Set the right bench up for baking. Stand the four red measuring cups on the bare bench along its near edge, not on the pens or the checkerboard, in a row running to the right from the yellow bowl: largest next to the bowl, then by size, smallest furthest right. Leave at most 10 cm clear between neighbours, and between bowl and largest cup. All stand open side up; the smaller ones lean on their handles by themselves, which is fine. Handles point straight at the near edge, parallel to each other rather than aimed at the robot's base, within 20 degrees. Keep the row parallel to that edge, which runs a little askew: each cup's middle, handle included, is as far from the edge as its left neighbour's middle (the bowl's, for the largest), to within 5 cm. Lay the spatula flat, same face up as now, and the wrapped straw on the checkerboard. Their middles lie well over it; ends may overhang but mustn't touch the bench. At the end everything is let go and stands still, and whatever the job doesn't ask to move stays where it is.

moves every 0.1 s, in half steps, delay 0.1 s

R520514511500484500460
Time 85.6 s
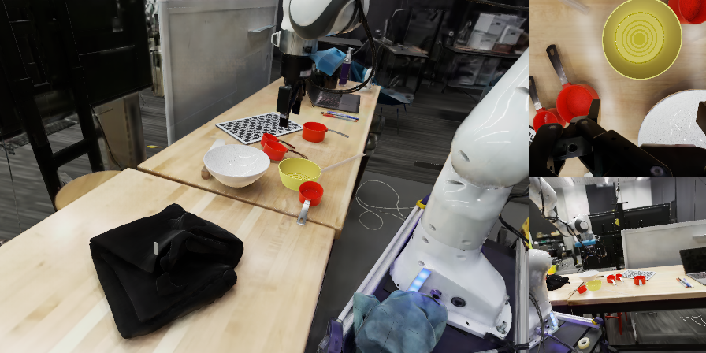C532 R523577438503600504461505408089e603464362

R542526523498466501460
R562538534498452501460
R573544545499446502460
R574544547501444502466
R574544547501442504475
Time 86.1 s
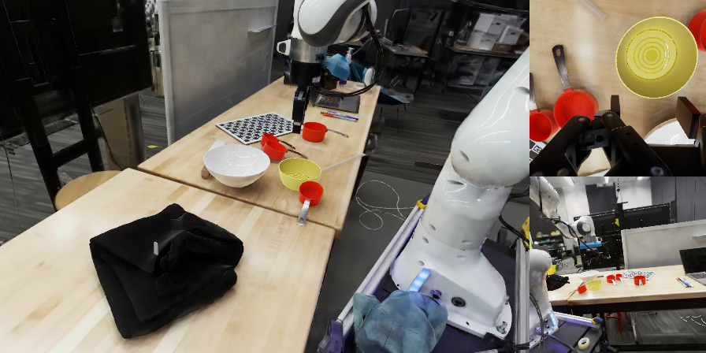C532 R533583442502600502485502401047e604464363

R574544547501440504485
R574544547501440502495
R574544547502440501500
R572544548502440501500
R572546546502440501500
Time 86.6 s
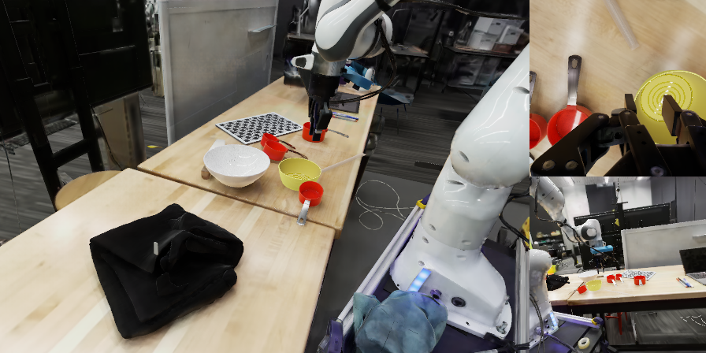C532 R547592450500600500524500403032e605464367

R572548546502440499500
R569550545502442499500
R562548542502448499500
R550542536502456499500
R537538529502466499500
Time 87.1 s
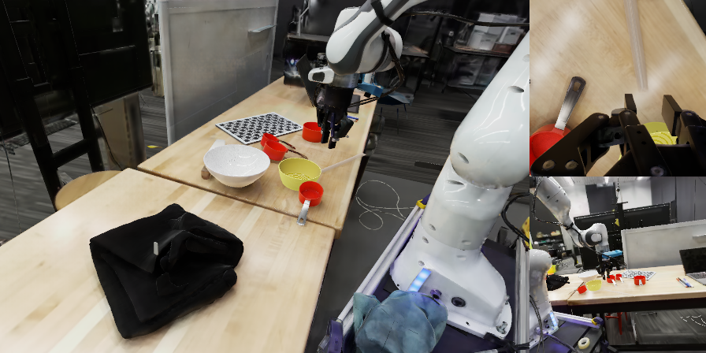C532 R557599455500600499551499414032e602464372

R526534524502474501500
R518530520502482501500
R513528517501486502500
R508524514501488504500
R506522513501490504500
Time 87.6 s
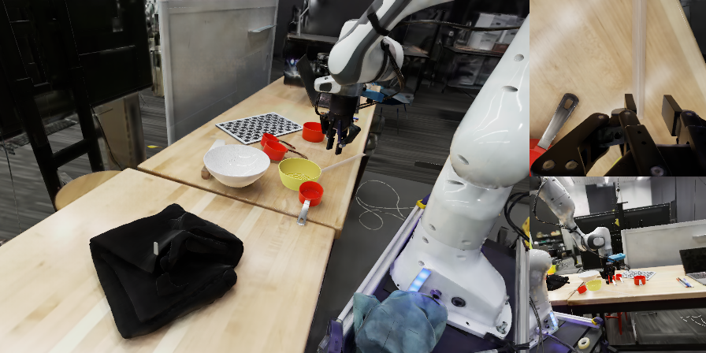C532 R562605458502600500562498421032e599465376

R506520515501490504500
R506518513501492504500
R504516513501492504500
R501510512501494504500
R499506511
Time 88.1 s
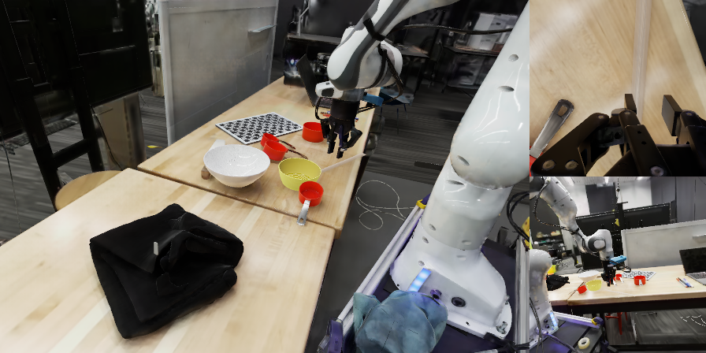C532 R563608458502600499565498424032e596465378

R497502511
R497500511
R497500511
R498500509
R498500507
